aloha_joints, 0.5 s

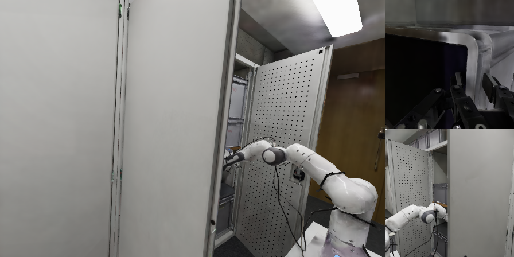R joints -5 63 5 -65 -3 168 -93, 913 -24 322, 65 0 -76, -76 -1 -65, 34. Camera -48 903 832, 80 -59 -9, -58 -81 9
[-0.086, 1.104, 0.092, -1.128, -0.046, 2.938, -1.619, 0.38]

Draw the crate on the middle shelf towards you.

[-0.085, 1.062, 0.090, -1.175, -0.045, 2.948, -1.614, 0.00]
